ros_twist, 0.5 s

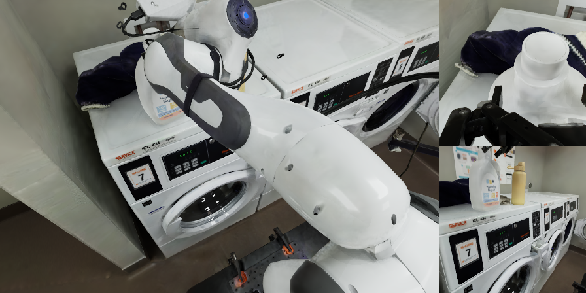R 654 84 260, 81 23 -55, 27 -96 0, 88. Camera 34 242 641, 53 -29 -80, -48 -87 0

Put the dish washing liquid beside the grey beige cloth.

twist: {linear: {x: 0.015, y: 0.004, z: -0.005}, angular: {x: 0.00, y: -0.03, z: 0.01}}
gripper: {position: 0.089}
